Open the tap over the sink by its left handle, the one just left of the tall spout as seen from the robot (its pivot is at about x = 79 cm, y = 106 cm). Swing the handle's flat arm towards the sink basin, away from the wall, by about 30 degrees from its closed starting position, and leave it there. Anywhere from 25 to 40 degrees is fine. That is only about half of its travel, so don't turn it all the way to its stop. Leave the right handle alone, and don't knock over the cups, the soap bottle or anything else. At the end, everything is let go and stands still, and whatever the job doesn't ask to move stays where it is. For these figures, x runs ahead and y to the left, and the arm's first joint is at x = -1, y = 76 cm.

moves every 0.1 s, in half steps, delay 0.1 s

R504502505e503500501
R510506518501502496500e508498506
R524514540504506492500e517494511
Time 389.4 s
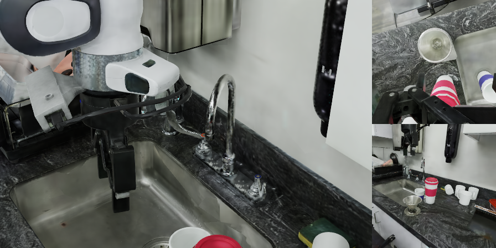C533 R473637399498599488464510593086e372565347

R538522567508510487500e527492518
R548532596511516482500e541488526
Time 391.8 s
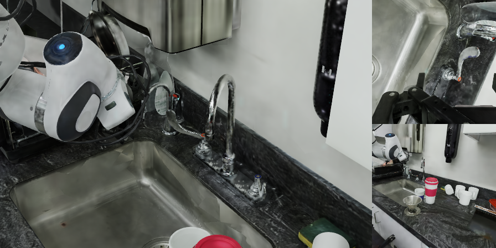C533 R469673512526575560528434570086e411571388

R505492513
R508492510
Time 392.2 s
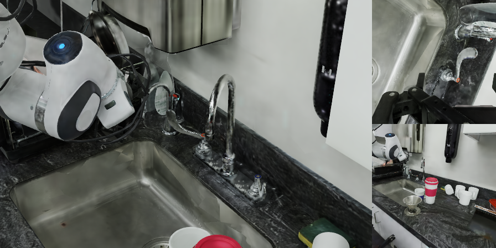C533 R469673513526575561529434569086e412571388

R504498507
R501500504
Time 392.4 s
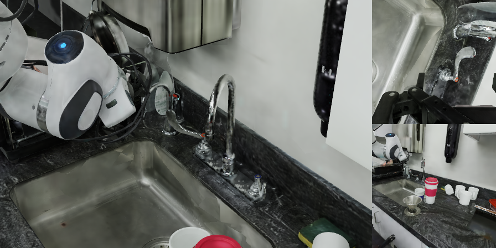C533 R469672514526575561529433569086e412571388

hold
hold
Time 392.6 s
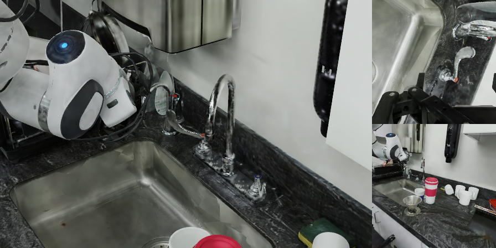C533 R470672514526574562530433568086e413571389

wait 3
R512512521
R524526547
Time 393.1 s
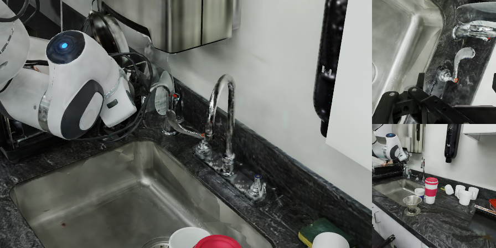C533 R470672514526574562529433568086e413572389

R536538568
R530536564
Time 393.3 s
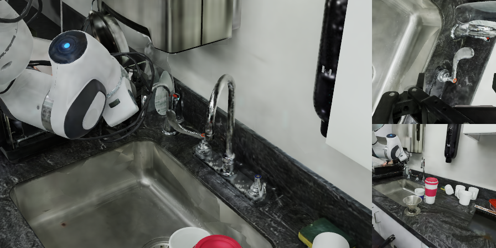C533 R471673516526574562529433568086e414573391

R532544569
R534546575
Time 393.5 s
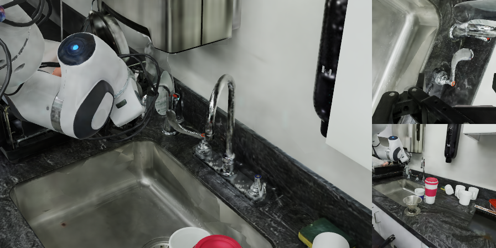C533 R473676521526574562530433568086e417576395

R539550582
R530538564
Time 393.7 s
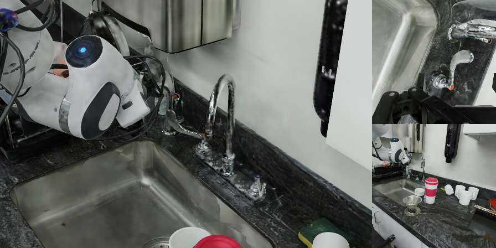C533 R476679525526574562530433568086e419579399

R531544566
R532548569
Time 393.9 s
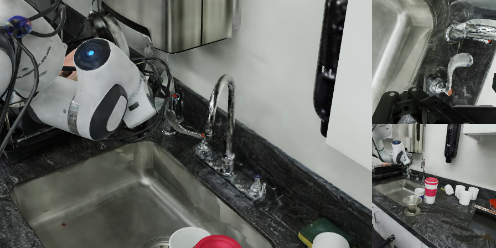C533 R478682530526574563530432567086e421583403

R537552576
R535562577
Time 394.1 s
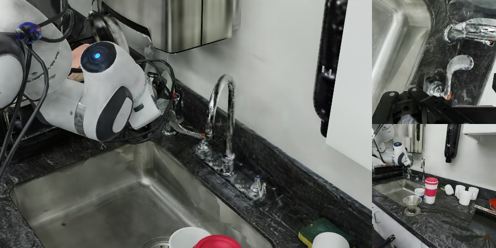C533 R480685534526573563530432567086e423586406

R532570576
R525568561
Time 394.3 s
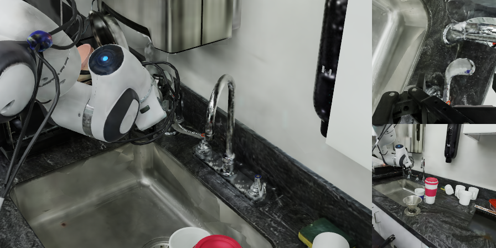C533 R482689538526574563530432567086e425591410

R517562549
R507546527
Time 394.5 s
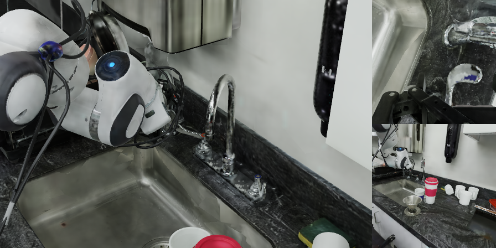C533 R484694542525574563530432567086e427596414

R501532510
R493516486
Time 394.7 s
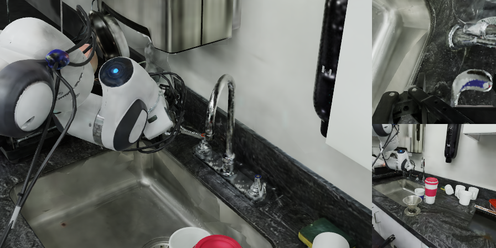C533 R485698544525574562530433568086e428600416

R487504468
R484500453
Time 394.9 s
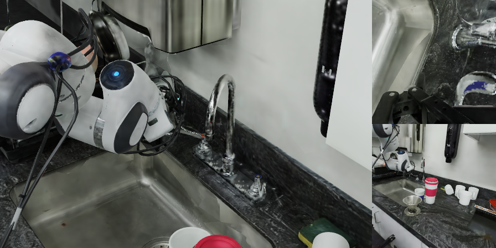C533 R485700544525574562530433568086e428601416

R480500435
R483498426
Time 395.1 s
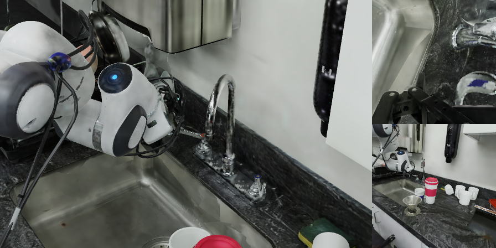C533 R484700543526573563530432567086e428600416

R486498422493500498500
R487496431494500500500
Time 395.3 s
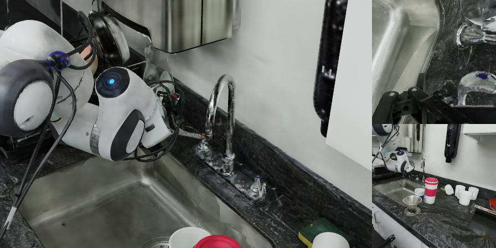C533 R484700539526573563530431566086e428598415

R486494441
R486494454
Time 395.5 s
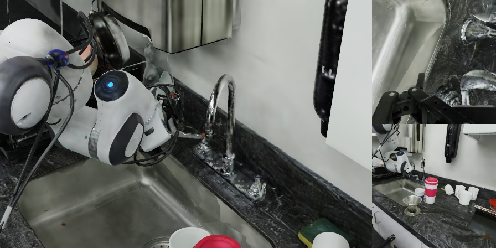C533 R484700536527573563530432567086e428597413

R486494465
R486494473
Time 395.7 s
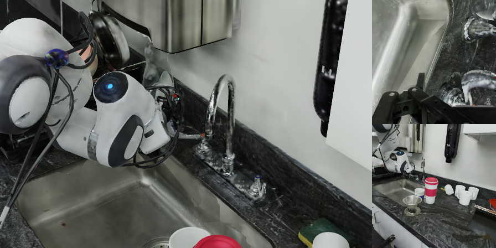C533 R484700534526573563530432567086e428596412

R486494477
R487494479
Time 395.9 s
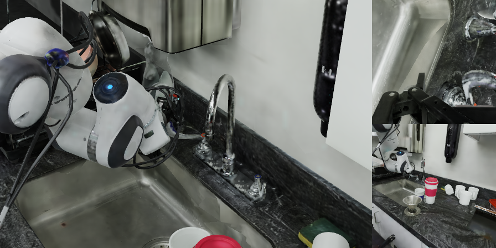C533 R484700534526573563531432567086e428595412

R485494480
R485486480
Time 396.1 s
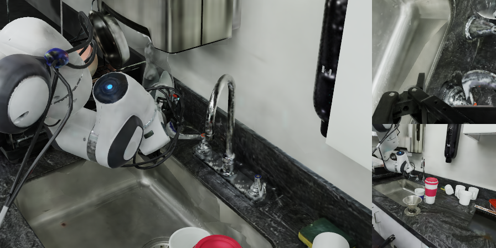C533 R484700533526574562531432567086e428595412

R487478481
R485456475
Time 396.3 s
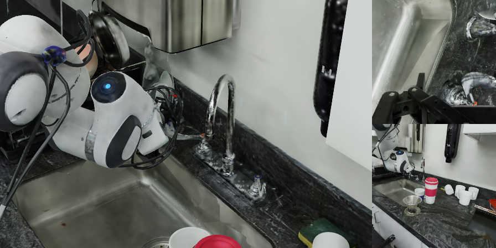C533 R483699532526574562530433567086e427594411

R486436467
R482410449
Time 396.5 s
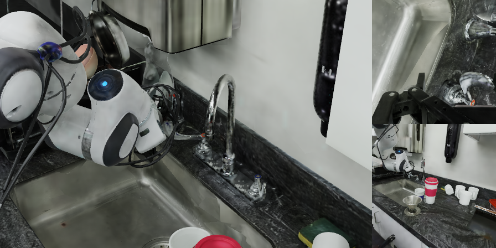C533 R482697531526574562530432567086e426591409

R476392430
R479418439
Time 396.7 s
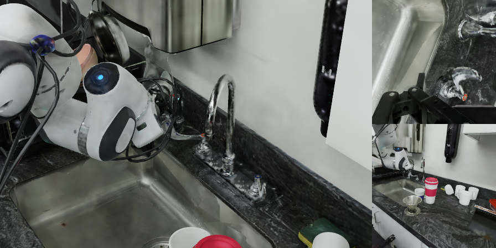C533 R481691528526573563530431566086e425587406

R486450452493500498500
R492482471493500498500
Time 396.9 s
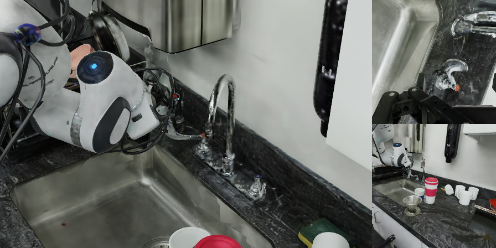C533 R479683524526573563530431566086e423582401

R497500486
R502506495
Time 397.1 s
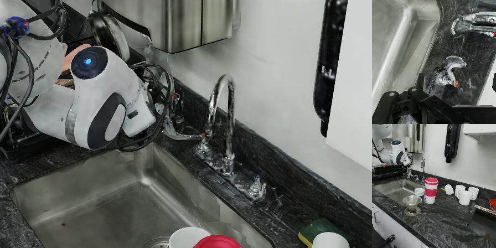C533 R478682522527573563529432567086e421579398

R507504502
R508500504
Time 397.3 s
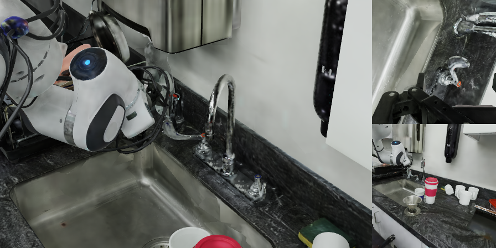C533 R478682521526574562529433568086e421579398

R506496506
R505494509
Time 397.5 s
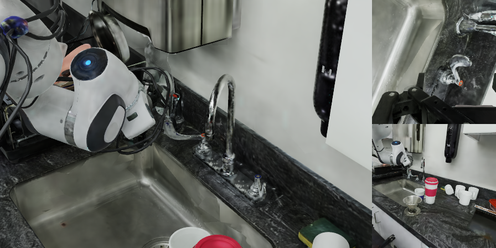C533 R478683521527574561529433568086e421579398

R503494508
R502496506
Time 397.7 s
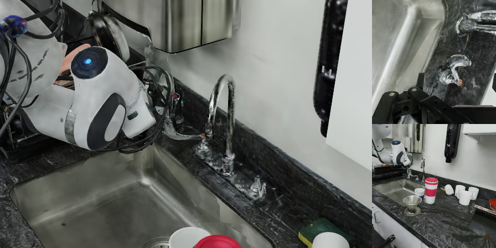C533 R478683521527574561529433568086e420579398

R501498504
hold
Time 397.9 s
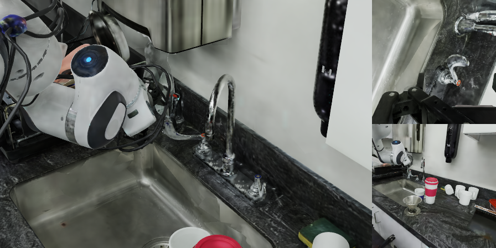C533 R478682522527574561529433568086e420579399

hold
hold
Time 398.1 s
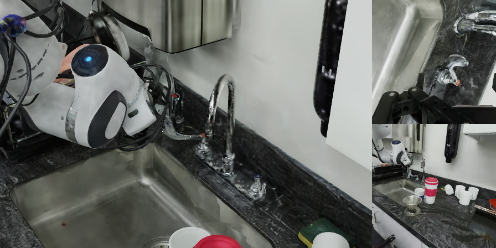C533 R478682522527574561529433568086e420579399

hold
hold
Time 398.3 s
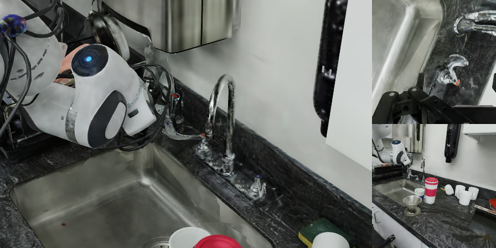C533 R478682522527574561529433568086e420579399

hold
hold
